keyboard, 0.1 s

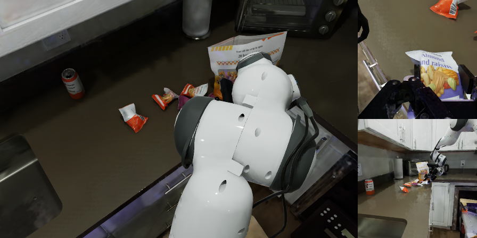R 70 845 547, -81 58 -2, -5 -4 100, 55. Camera 911, 0 83 56, 100 0 0

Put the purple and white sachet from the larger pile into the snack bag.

> x40
